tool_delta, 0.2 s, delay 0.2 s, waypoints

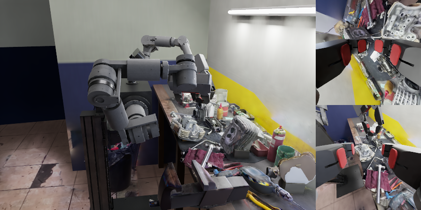R 179 405 1201, 20 58 79, 97 0 -24, 106. L 298 495 1424, 30 75 -59, -58 64 51, 3. Base. Head 0 45. Camera 724, 0 34 94, 100 0 0

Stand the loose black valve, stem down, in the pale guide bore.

R499500500500501500500 L516515504498516414497 B500500501 E500499
